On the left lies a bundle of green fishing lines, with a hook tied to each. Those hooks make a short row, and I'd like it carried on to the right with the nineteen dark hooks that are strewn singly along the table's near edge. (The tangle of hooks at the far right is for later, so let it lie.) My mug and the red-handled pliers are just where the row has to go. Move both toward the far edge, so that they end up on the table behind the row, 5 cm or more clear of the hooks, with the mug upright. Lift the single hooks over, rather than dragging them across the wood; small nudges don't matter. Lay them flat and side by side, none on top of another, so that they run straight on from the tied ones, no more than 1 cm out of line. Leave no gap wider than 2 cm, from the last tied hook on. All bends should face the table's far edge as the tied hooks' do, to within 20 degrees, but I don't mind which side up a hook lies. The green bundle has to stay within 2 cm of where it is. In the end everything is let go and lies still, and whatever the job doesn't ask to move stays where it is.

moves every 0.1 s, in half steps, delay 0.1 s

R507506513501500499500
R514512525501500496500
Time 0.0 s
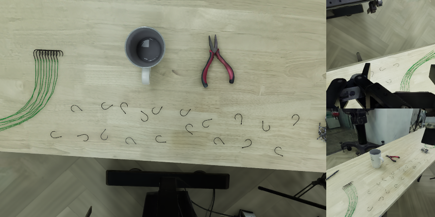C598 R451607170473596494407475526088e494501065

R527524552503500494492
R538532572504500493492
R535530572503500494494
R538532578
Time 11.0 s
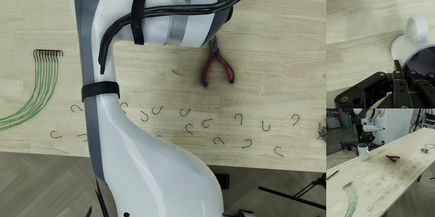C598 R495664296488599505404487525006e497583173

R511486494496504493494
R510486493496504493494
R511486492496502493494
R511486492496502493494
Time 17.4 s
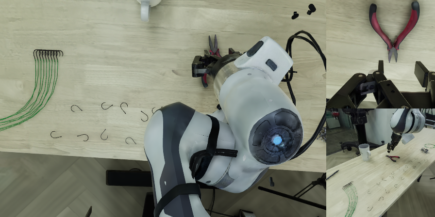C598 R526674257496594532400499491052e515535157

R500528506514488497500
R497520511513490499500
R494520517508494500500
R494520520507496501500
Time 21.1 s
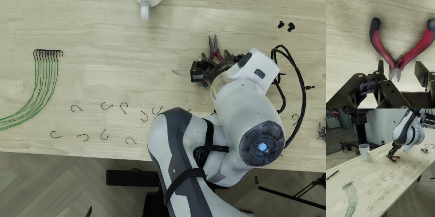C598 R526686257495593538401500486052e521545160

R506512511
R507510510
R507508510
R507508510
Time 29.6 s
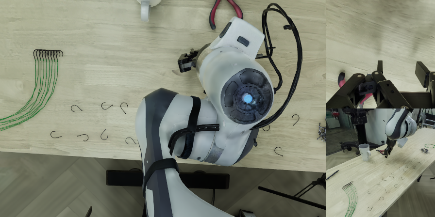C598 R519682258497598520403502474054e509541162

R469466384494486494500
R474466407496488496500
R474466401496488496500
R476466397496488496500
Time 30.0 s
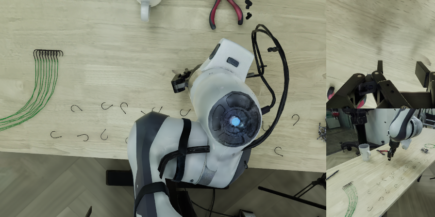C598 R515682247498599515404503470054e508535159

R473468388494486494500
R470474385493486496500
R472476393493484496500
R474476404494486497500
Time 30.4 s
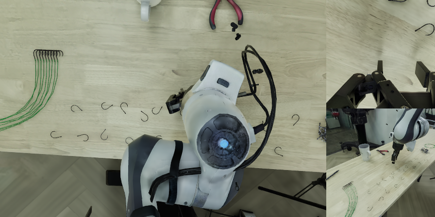C598 R512683234499600509406502466054e506531156

R482474428497488497500
R486480441497488497500
R486484449497488497500
R486490452497488497500
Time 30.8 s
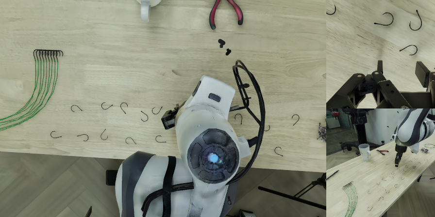C598 R511684227500600506407502463054e504528155

R486490455497488497500
R489488460499490499500
R491490469497488500500
R491492475494488500500
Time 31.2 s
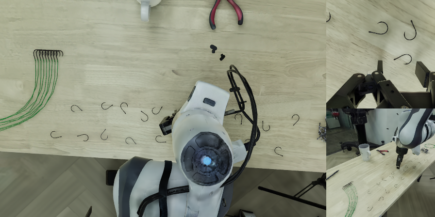C598 R510685223501600503408502461054e503528155

R494498477493486499500
R493500479493488499500
R493498484494490500500
R492498489497492500500
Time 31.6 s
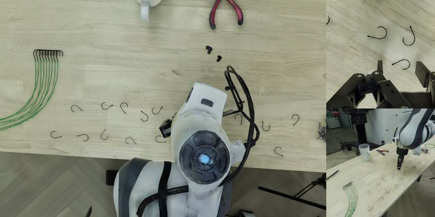C598 R510687222501600501409501458054e503529156

R494494492499492501500
R494492492499492501500
R494490492499492501500
R494488492499494501500
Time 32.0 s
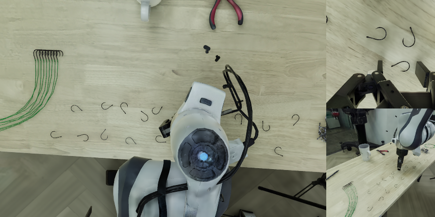C598 R510687222501600500410501457054e503529156

R494488492499494501500
R494488492499494501500
R494488492
R494486492
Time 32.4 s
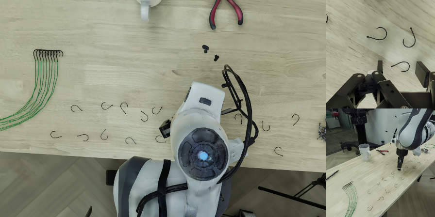C598 R510687221501600500411501455054e503529156

R494486494
R494488494
R493490493
R494494492
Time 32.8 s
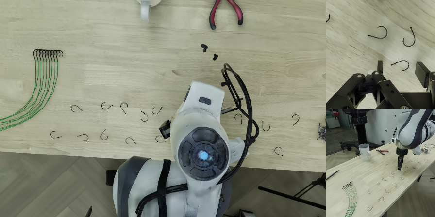C598 R509686222501600500411501454054e503529155

R497498492
R499500493
hold
hold
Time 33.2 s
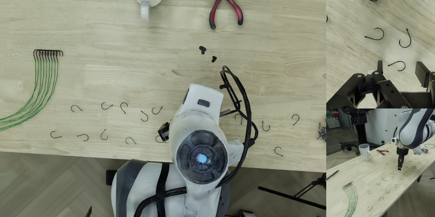C598 R509686220501600499411501454054e503528155

hold
R501500504
R501500504
R499502504
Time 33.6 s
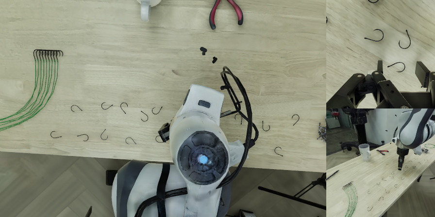C598 R509686220501600499411500454054e503528155

R499502504
R499502504
R500502503
R501502504
R501502504
R501506507
R501510513
R501514513
R501518513
R501522513
R501524513
R501524513
R501522513
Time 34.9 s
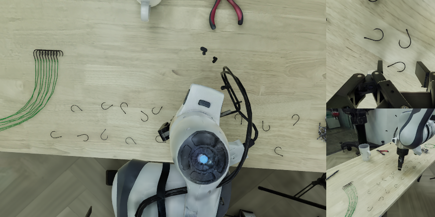C598 R509686220501600499411500455054e503528155

R501520513
R501520513
R501518513
R501516510
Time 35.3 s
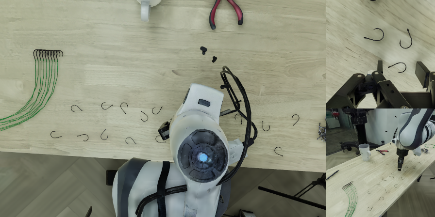C598 R509688221501600500411500455054e503529156

R501514510
R500510508
R501508507
R501506504
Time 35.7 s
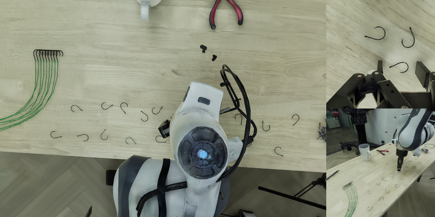C598 R509689222501600500411500455054e503530157

hold
hold
hold
R500502497500500500487
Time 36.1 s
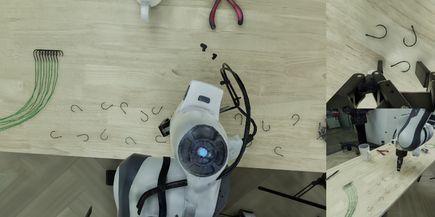C598 R509689222501600500411500455054e503531157

R500500497500500500487
R500500497499500499460
R497498492497500500460
R497498492497500500460
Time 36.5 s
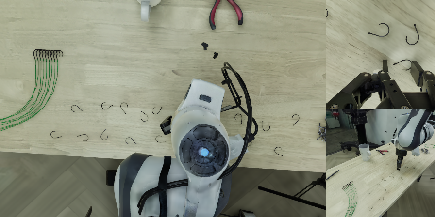C598 R510688223501600501411501455032e503531157

R497498489497500500468
R497494486497500500472
R497494486497500500472
R497494486497500500472
R497494486
R499494487
R499494487
R497494486
R497494486
R499494487
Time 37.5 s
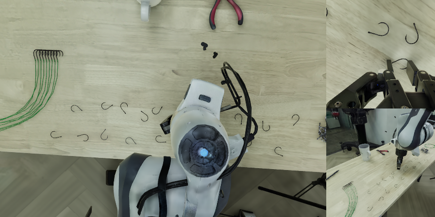C598 R509688223501600501411501455028e503531157

R500494492
R500494497
R501494501
R501494504
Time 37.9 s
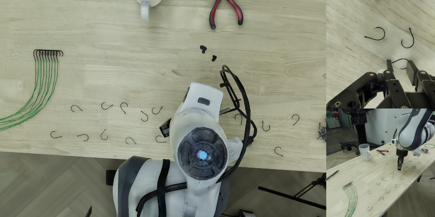C598 R509688221501600499411500455028e503530156

R501494504
R501496504
hold
hold
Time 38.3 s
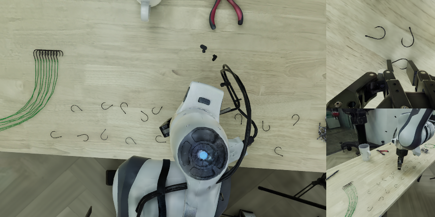C598 R509687221501600500411500455028e503529156

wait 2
R501494501
R501486501
R493476504500518500490
R484468507500534500490
R465468516500546500490
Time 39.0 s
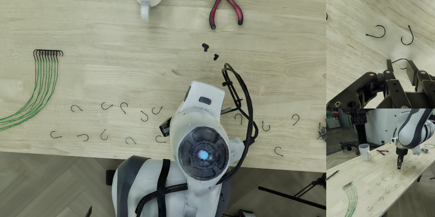C598 R509685222500600500408500460028e501528155

R449472520500552500490
R435480528499556499490
R427488534499556499490
R424494543500558497490
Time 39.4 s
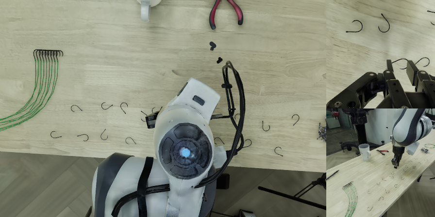C598 R499681225500600499401500486028e495526154

R424500548501558499490
R427506551501558499490
R428512552499558499490
R429518554499558499490
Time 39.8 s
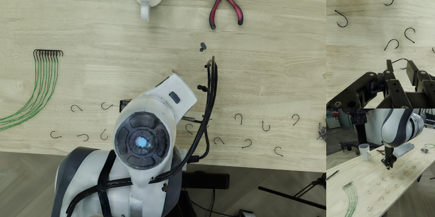C598 R486678230500600499401500514028e486527154

R428522558499558499490
R428524558500558497490
R427524559500558497490
R427524559500558497490
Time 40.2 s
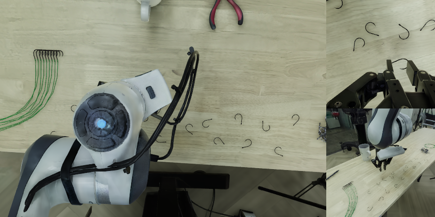C598 R473678236499600499409500542028e478530155

R427524559500558497490
R427524559500558497490
R427524559500558497490
R428526558500558497490
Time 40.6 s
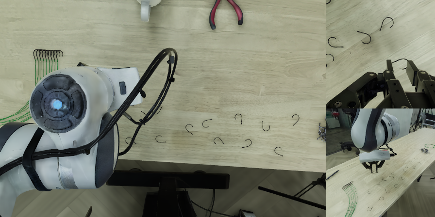C598 R461678242499600499425500566028e470534156

R429526559500558497490
R435528557499556496490
R438530554499556496490
R443532551500558497490
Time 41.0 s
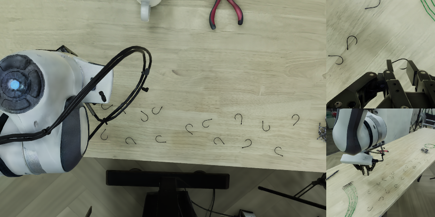C598 R449678248499600499447501585028e463539156

R449534548500556497490
R470532538500540497490
R476534535500540497490
R479534533500542497490
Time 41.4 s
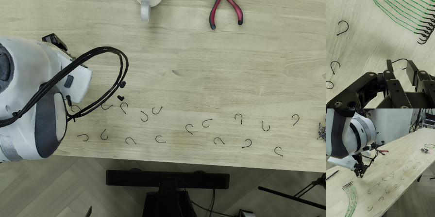C598 R442679252499600499468501595028e458544157

R483532528500536497490
R487536524500538497490
R492540520500540497490
R496540518500536497490
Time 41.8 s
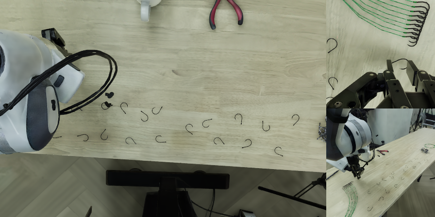C598 R439680254498600499487501599028e456548157

R499540516500542497490
R501540513500548497490
R503538511500554497490
R503536511499556499490
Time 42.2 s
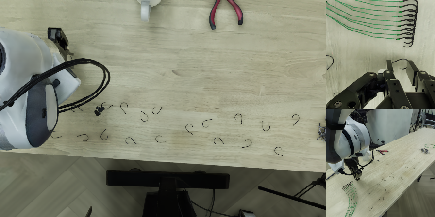C598 R439683255498600499510501600028e454551157

R503534511499540499490
R503532511500524497490
R506528511500512497490
R504528510500506497490
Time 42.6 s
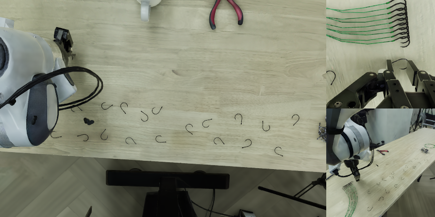C598 R439684255498600499525501597028e453552157

R504526510
R504526510
R504524510
R504524510
R503524508
R503524508
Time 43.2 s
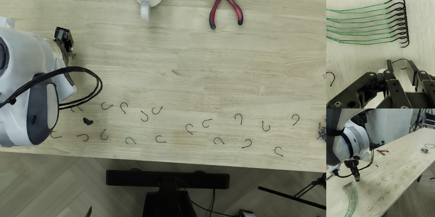C598 R439685255498600499526501597028e453553157

R504522507
R503516506
R501508504
hold
